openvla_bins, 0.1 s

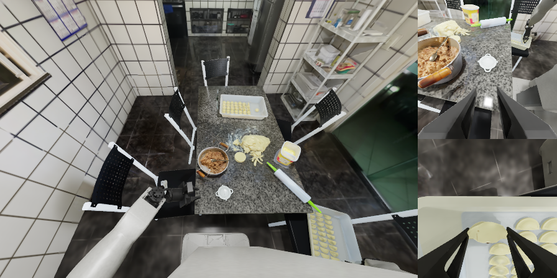R 780 768 757, -8 76 65, -95 -25 17, 68. L -57 282 687, 83 17 53, 21 78 -58, 40. Base. Camera 815, 1 -59 -80

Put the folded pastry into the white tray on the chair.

128 128 128 128 128 128 244 128 128 128 128 128 128 113 128 128 128
